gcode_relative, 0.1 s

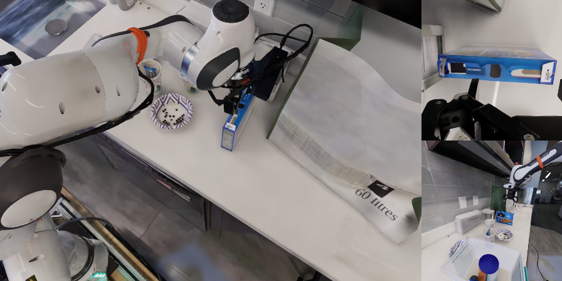R 616 -97 227, 16 -6 -99, -96 -26 -14, 88. Camera 167 -360 974, 35 29 -89, 65 -76 0

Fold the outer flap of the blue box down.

G91 G1 X0.4 Y0.1 Z-0.6 A0.1 B-0.1 C0.0 S88.4
